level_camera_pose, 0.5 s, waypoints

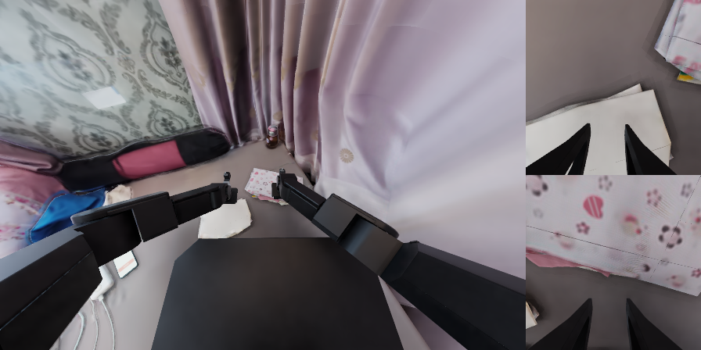R 77 671 290, -5 100 1, 100 5 -1, 32. L -169 674 284, 3 98 20, 100 -3 -2, 33. Base. Camera 757, -1 85 53, 100 1 0
R519668323495600501600505499032 L458668321503598520600497498033 B500500500

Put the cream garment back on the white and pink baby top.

R515669321494600496600506500034 L455669316504598518600495501034 B500500501
